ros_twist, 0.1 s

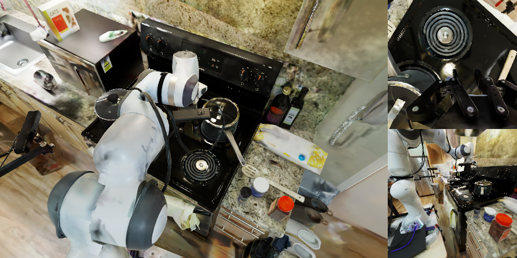R 558 15 218, -16 -6 -99, -43 90 1, 38. Camera 73 -178 990, 53 19 -82, 32 -95 -1

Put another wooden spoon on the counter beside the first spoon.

twist: {linear: {x: 0.010, y: 0.258, z: -0.065}, angular: {x: -0.03, y: 0.03, z: -0.43}}
gripper: {position: 0.042}
